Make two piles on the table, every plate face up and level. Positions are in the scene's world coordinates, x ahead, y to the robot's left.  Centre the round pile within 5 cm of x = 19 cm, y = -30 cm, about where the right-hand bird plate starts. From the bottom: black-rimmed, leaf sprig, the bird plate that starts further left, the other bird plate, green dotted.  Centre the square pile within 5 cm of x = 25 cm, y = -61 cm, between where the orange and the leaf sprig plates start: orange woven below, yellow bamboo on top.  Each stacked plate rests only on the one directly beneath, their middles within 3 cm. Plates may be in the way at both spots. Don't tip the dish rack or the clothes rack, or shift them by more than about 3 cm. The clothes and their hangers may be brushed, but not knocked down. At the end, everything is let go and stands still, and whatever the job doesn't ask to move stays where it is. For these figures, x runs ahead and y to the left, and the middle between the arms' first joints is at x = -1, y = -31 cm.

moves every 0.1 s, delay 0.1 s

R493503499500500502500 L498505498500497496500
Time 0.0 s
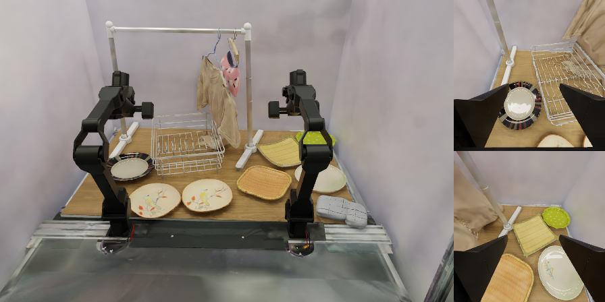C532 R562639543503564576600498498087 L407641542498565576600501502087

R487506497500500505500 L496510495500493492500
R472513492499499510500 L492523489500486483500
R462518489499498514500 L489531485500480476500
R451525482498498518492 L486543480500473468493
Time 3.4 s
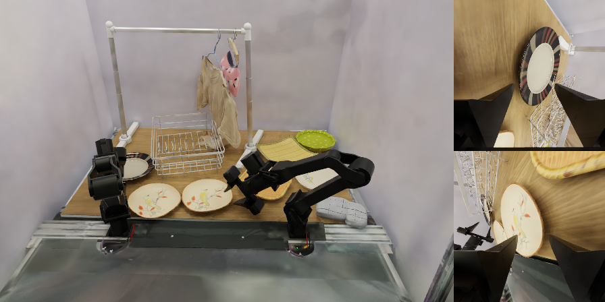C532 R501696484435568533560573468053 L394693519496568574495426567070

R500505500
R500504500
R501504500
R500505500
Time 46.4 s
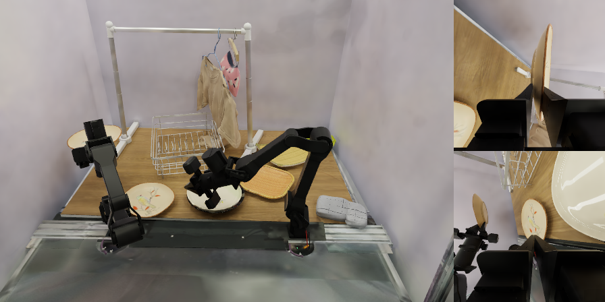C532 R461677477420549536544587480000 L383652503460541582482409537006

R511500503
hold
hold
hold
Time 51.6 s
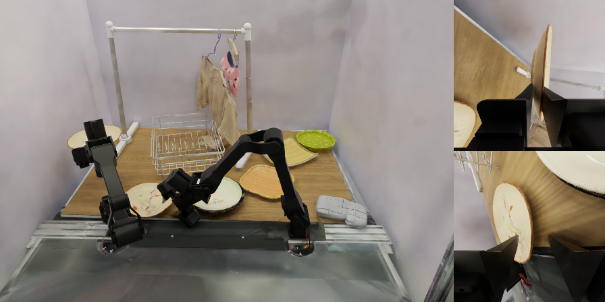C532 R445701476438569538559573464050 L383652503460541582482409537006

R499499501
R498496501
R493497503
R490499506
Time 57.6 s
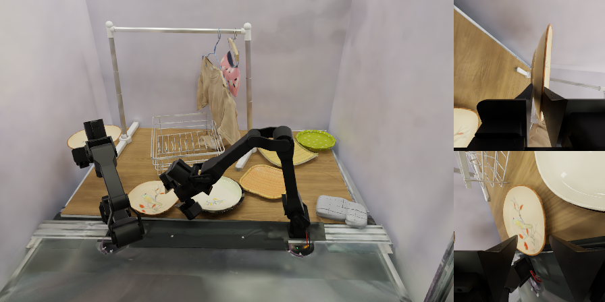C532 R448692477442569543556573459053 L383652503460541582482409537006

R500505500
R500504500
R501505500
R501505501
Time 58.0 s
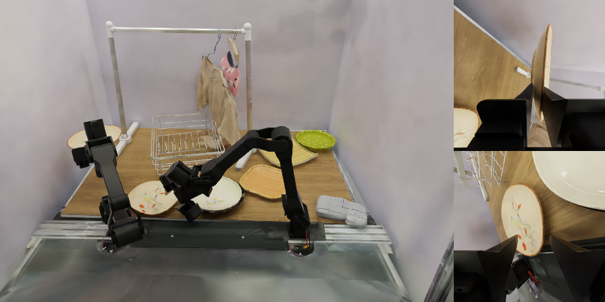C532 R448694477442569543556572460053 L383652503460541582482409537006

R501505501
R500505500
R500505500
R500505500
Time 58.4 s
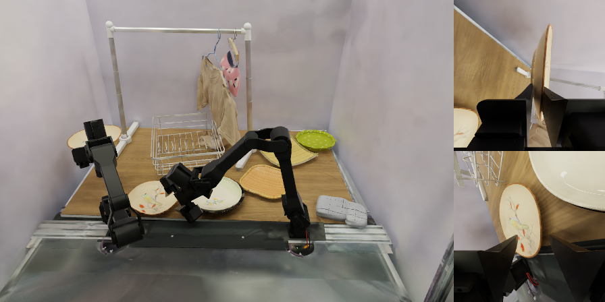C532 R448696477442569543556572460053 L383652503460541582482409537006

R501505500
R501505501
R500505500
R500505500
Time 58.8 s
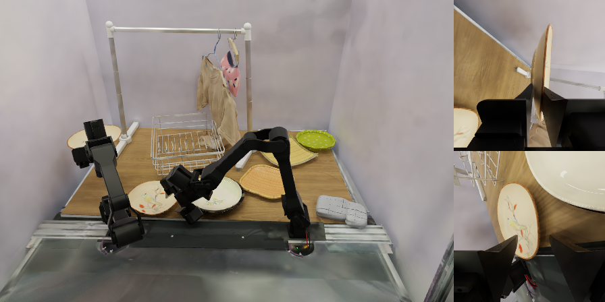C532 R448698477442569543556572460053 L383652503460541582482409537006

R501506500
R501506500
R501505500
R501505500
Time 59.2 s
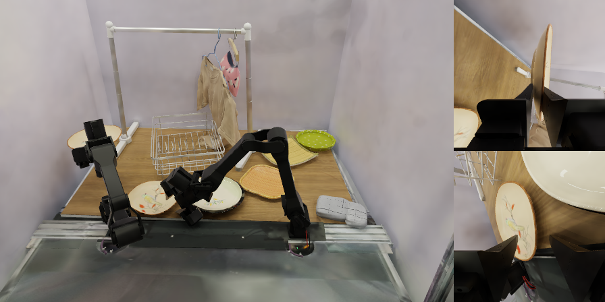C532 R448699477442569543556572460053 L383652503460541582482409537006

R500504501
R500505501
R501505500
R501505500
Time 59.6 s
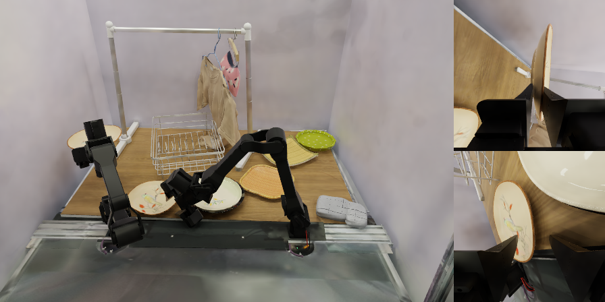C532 R448701477442569543556573460053 L383652503460541582482409537006

R501505500
R501506500
R500500500
R500500500
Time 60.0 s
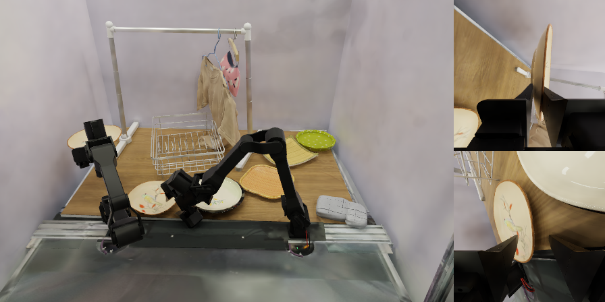C532 R448701477441568544555573460052 L383652503460541582482409537006

hold
R501502500
R499499501
R499497501
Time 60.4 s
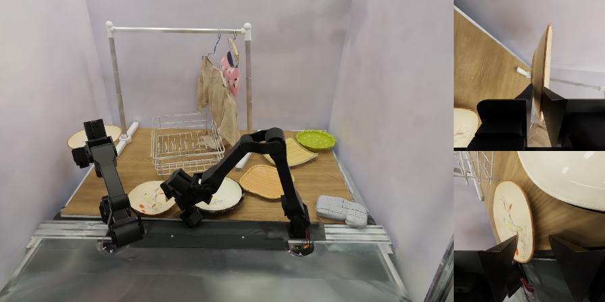C532 R448701477442569544555573460052 L383652503460541582482409537006

R494497505
R490499508
R488499509
R489500509
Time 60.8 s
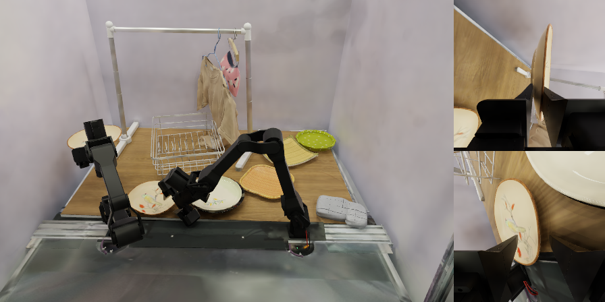C532 R445701479442569543555572459052 L383652503460541582482409537006

R489500509
R489500509
R492500506
R495501504
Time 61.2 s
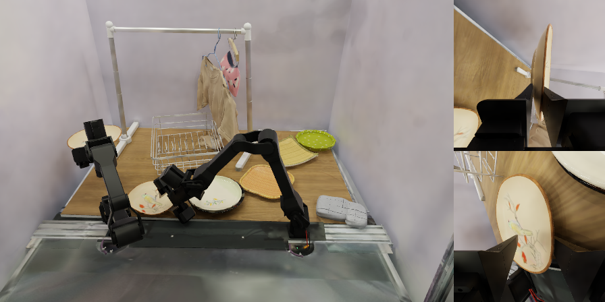C532 R441701482442569543556572459052 L383652503460541582482409537006

R500501500500500501460
R504499496500500501460
R504500497500500500462
R501498499501500501484
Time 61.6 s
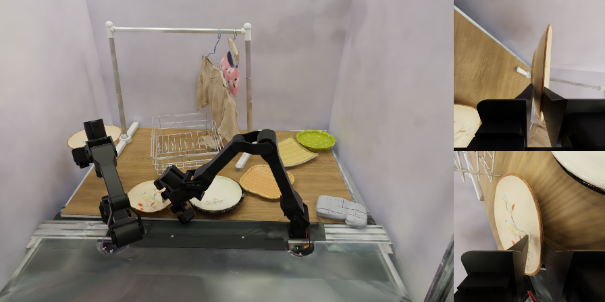C532 R441702482442569543556572459012 L383652503460541582482409537006

R500499500500500501493
R500500501500500500493
R500499501500500500493
hold
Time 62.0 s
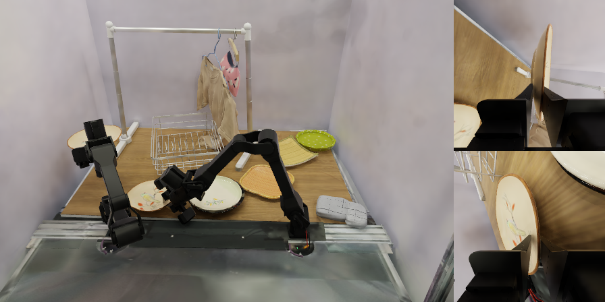C532 R441701482441569543555573460008 L383652503460541582482409537006

hold
hold
R500496500501500501493
R500492500
R500489499502500503493
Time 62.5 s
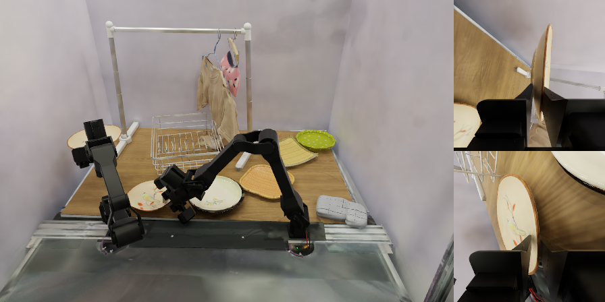C532 R441700482441568543555573460007 L383652503460541582482409537006

R500488499503500504494
R501488500504500505494
R501489500504500505494
R500490500504500505495
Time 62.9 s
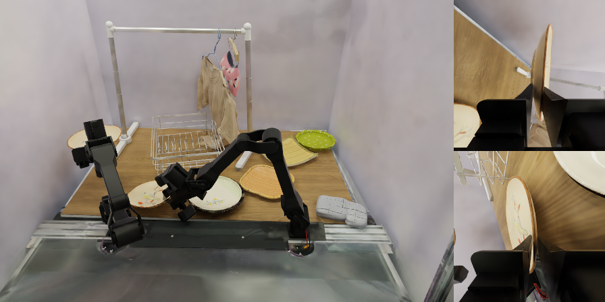C532 R441696482437563546551578463006 L383652503460541582482409537006

R500491499504499504495
R500494500502499502496
R499495501
R498495501
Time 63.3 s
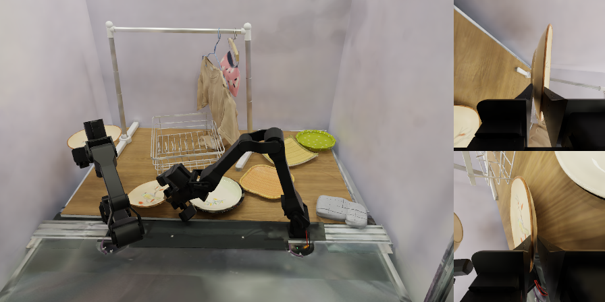C532 R442695481435560547549580466005 L383652503460541582482409537006

R498496500
R498496500
R499497501
R500497501
hold
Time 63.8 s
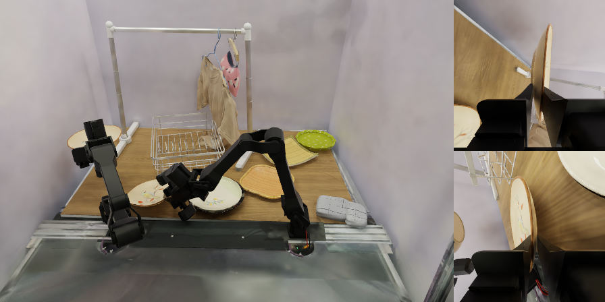C532 R442694481435559547549581466005 L383652503460541582482409537006

hold
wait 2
R500497500501499501496
R501494500
R503488500502498503496
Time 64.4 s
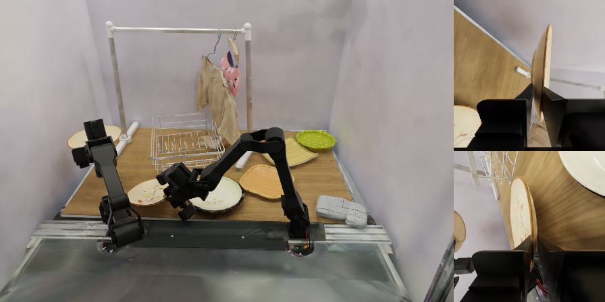C532 R442693482434558547548581467005 L383652503460541582482409537006

R503483500503497504496
R504479500503497505496
R505477500503496505496
R512478500503496505496
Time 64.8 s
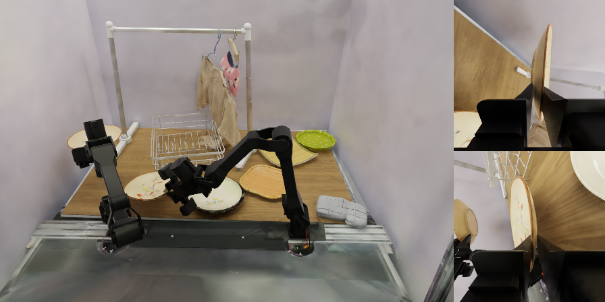C532 R443686482429553547544585471005 L383652503460541582482409537006

R518479500504496505496
R527485499503496504496
R534491498502496503496
R537495498501497502496
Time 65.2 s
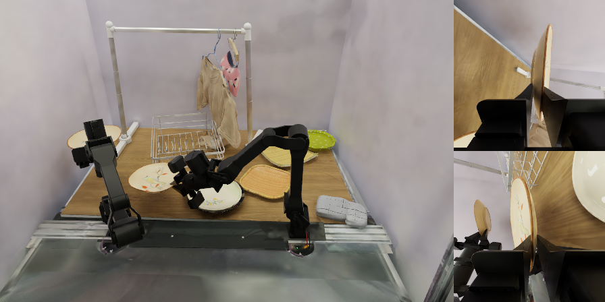C532 R449679482424546545540589477005 L383652503460541582482409537006

R538496497
R538499500500498501496
R539502504
R539505507
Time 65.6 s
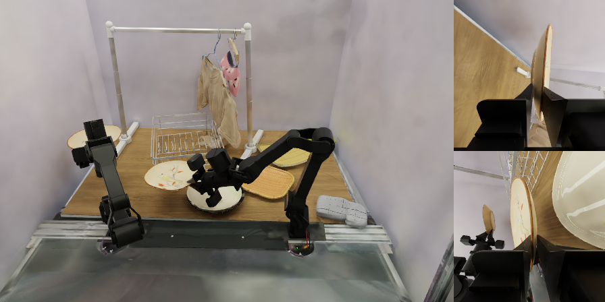C532 R466677482421544543538590478005 L383652503460541582482409537006

R538507508500501500496
R538509509
R539510508500502499496
R539510506
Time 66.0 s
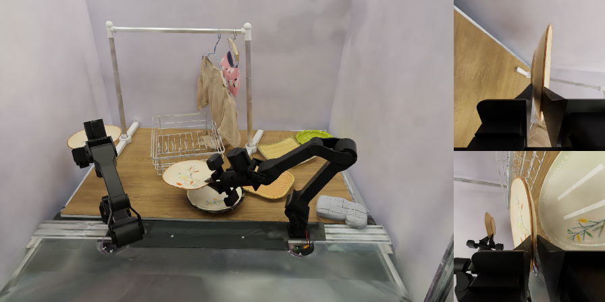C532 R482679486422544544538590478005 L383652503460541582482409537006

R539511504500502499496
R536513502499502498496
R533514500498502498496
R521519500496501495496
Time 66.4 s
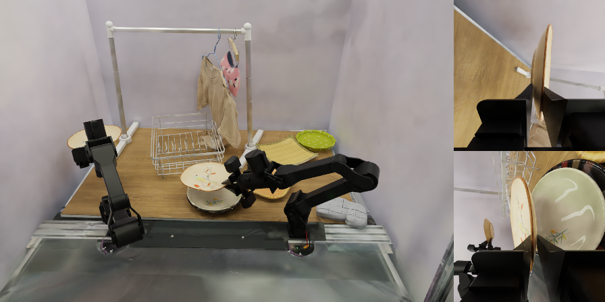C532 R495682487424545546538589476005 L383652503460541582482409537006

R509523499495500492496
R502521499495499491496
R501519499495499491496
R501515498495499492496
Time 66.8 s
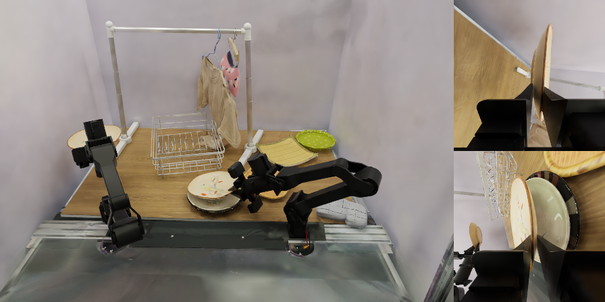C532 R501691487429555544547583470005 L383652503460541582482409537006

R502513498495500493496
R503512497495500493496
R503510498496500494495
R502507498498500496495
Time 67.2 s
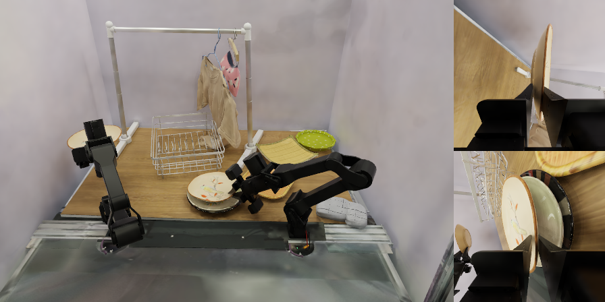C532 R501694487434563541553577466006 L383652503460541582482409537006

R502504498
R502504499
R501503499
R502504498
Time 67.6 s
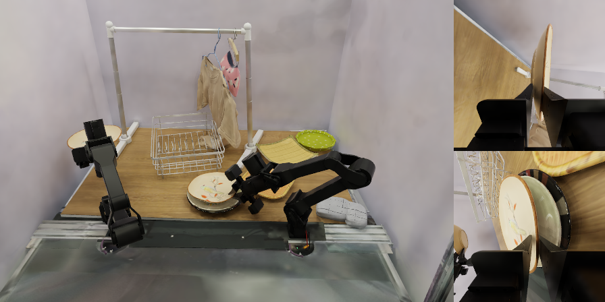C532 R502695487435565540555576466006 L383652503460541582482409537006

R501503499
R501503499
R501503499
hold
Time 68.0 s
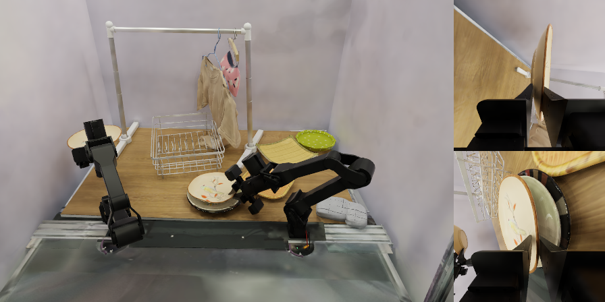C532 R502695487435565540555576465006 L383652503460541582482409537006

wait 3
R500499500496500495514
R500498500493500490506
R500495500487500480506
R499492500483499473493
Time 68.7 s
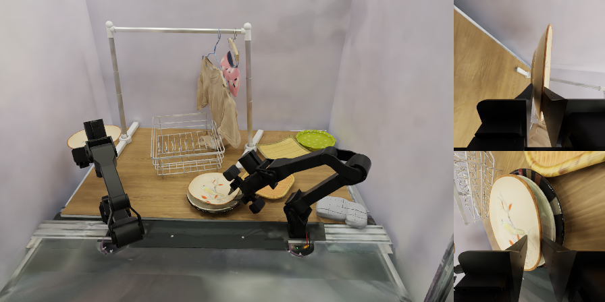C532 R503696486444575535564566460014 L383652503460541582482409537006

R499490501483500474520
R500491500485500477516
R503485498493500489520
R506479496499500498509
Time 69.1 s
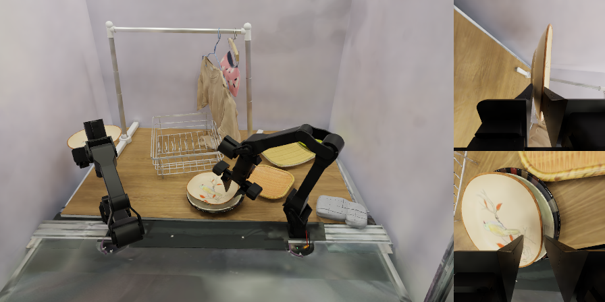C532 R503693486471594517580533449033 L383652503460541582482409537006

R508473500504499504508
R508467504507497507500
R514472521513492505500 L504502502499502500494
R519480534517488501500 L509502505500505501494
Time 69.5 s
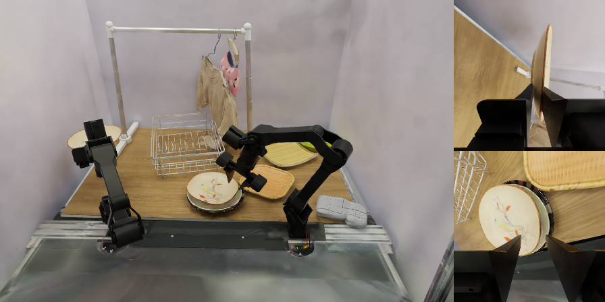C532 R507682487469593520580537453041 L383652503461541582482409537006

R528485543522485496509 L518503509500510500494
R534485546524484493509 L525505512500514500494
R540486545525484489508 L537507513500520500494
R542486543525484486500 L544509513499524500494
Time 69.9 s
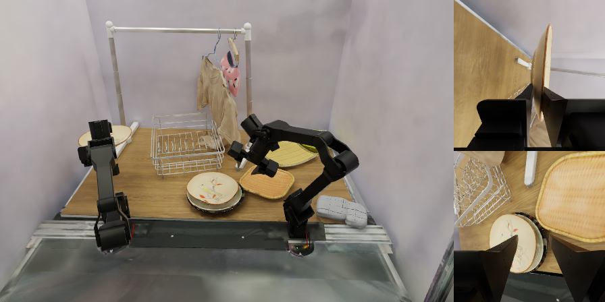C532 R518676504468586540589541483052 L391654507474542587489409541006

R542489543523482482500 L551510510499527500494
R542492544521481479500 L554509507500527500494
R541494548518479476500 L557510501500528500494
R540496550516478473500 L556510495500528499494
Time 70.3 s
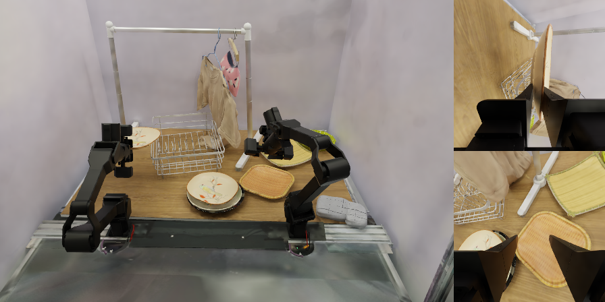C532 R533673519475579555597522513053 L409658510503543590503410543006

R542497549514478472500 L555509489500528500494
R545499547512478472500 L555509485500528500494
R549499543510479472500 L553510479500527500494
R552499540509479472500 L550512475499526500494
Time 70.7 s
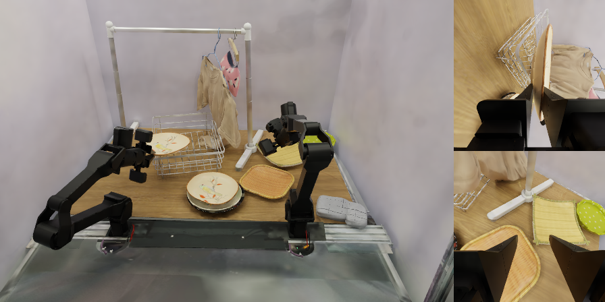C532 R550673538485576563589483543053 L432661506538543582519410539006

R556498535508480471500 L544514473499525500494
R559498532507480471500 L539516473500523500494
R560500531506481472500 L531517475500519501494
R560502531505481474500 L525517478499515501494
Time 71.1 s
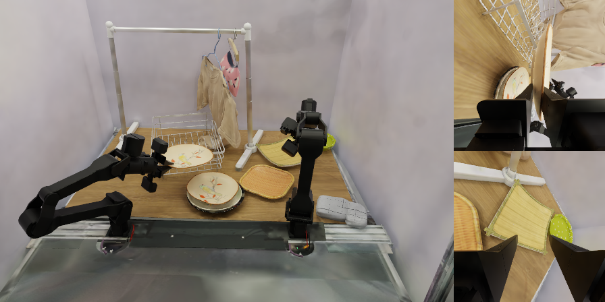C532 R575674554495573568555445563053 L452668495565544562532410530006

R557507537504482477500 L515512486499509500494
R553511543503482480500 L510509491499506500494
R548515547503483483500 L504504497
R545515548504484485500 L502501499
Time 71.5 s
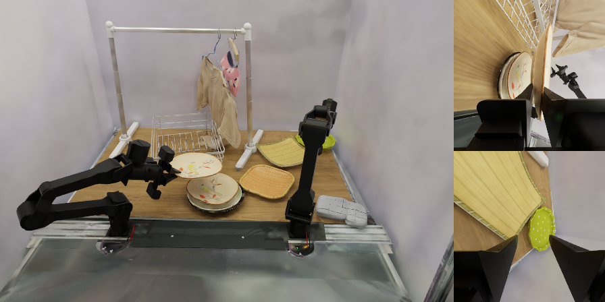C532 R597679570498571570519431570053 L457672489572545553536411526006

R536519538503488489500
R528522528502491492500
R515521515501496496500
R506517506
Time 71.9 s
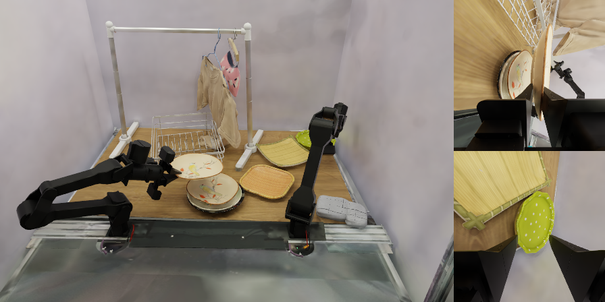C532 R609688582496570572500428570053 L458673489573545552537411526006

R501508502
R500502501
R500498501
hold
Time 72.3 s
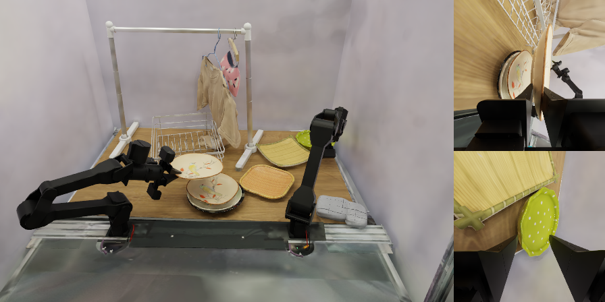C532 R610693584496569572498428569053 L458673489573545552537411526006

R501497501
R501498501
R501498501
hold
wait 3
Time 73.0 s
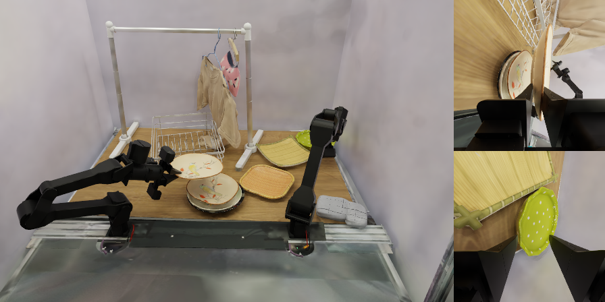C532 R610692584496569572498428569053 L458673489573545552537411526006

hold
L507505500500502501494
L514509501500503501494
L527517501499506503494
L537523500498508504494
L528530499496507508494
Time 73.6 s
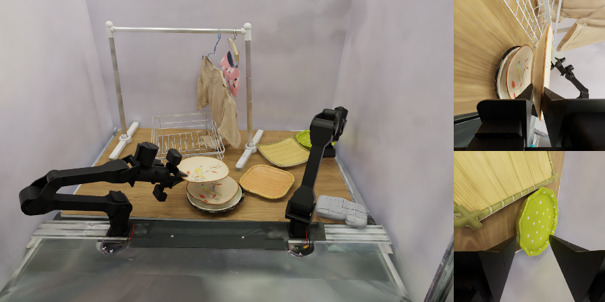C532 R611692584496569572498428569053 L465678489574548548541412525006

L515533499494503510494
L504529499493501511494
L499523499494500510494
L497515499496500508495
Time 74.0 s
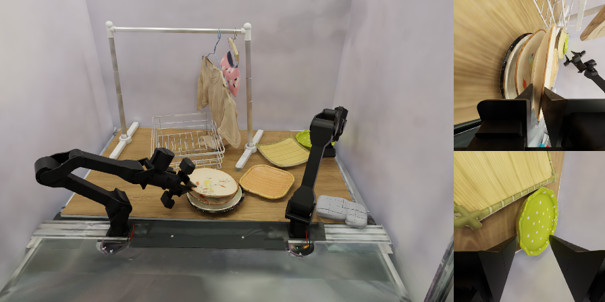C532 R611692584496569572498428569053 L471688489570559540552419528005

L496515497496500508495
L497509498497500505494
L498505499
L498504499
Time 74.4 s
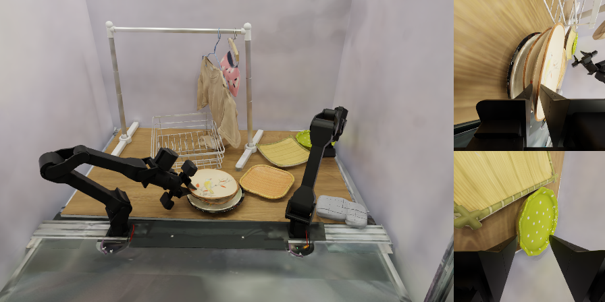C532 R611692584496569572498428569053 L470691489565565538557424531007

L498504499
L498504498
L498504498
L499504499
L499503500
R502501500500499500500 L498503499
R502502500 L499502499
R503503500
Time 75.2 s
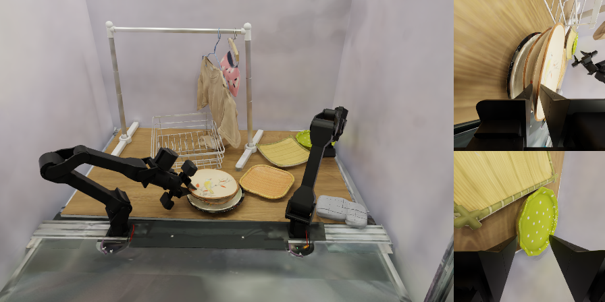C532 R611692584496569572498428569053 L470691489566565538557424532007

R503503500 L499502500
R503502501501499500500 L499502500
R504502501 L499502499
R504502501500498499500 L499502499
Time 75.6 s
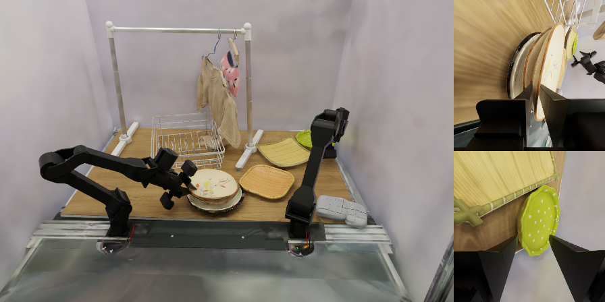C532 R612694584495569572498428569053 L470691489566565538557424532007

R502501501 L499502499
R501502500 L499502499
R500504500 L499502499
R500506500 L499502500
